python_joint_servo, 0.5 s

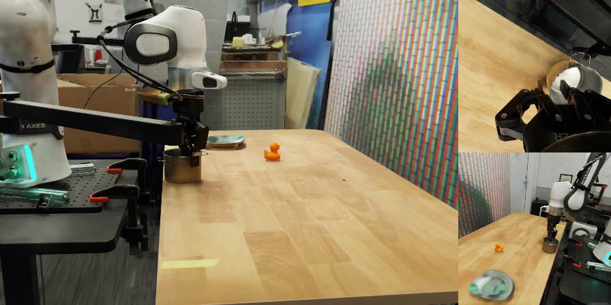R joints 9 1 -2 -167 -1 169 -25, 339 38 59, 1 -1 -100, -54 84 -1, 36. Camera 384 -1047 339, 4 97 -23, 100 -4 1
arm.servo_j([0.159, 0.015, -0.042, -2.909, -0.010, 2.943, -0.441])
arm.gripper.move(0.036)

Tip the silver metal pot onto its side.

arm.servo_j([0.161, 0.039, -0.039, -2.884, 0.014, 2.932, -0.449])
arm.gripper.move(0.000)
